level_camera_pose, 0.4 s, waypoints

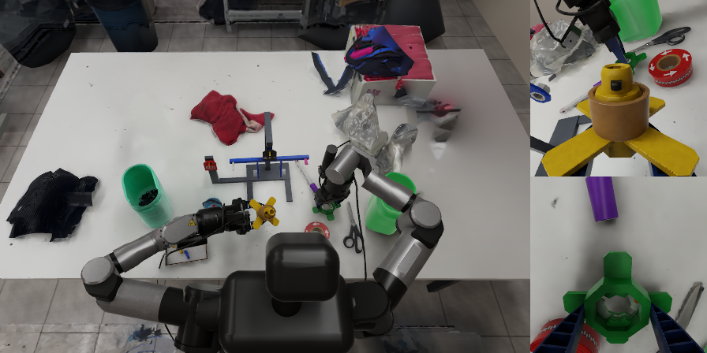R 227 1111 524, -3 100 0, 96 3 27, 62. L -19 1033 461, 89 34 30, 15 41 -90, 44. Camera 1157, -1 86 51, 100 1 0
R557778381497600500596503527062 L495758365589534530515541410044

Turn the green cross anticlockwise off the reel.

R557780381497600501596502527045 L495758365589534530515541410020
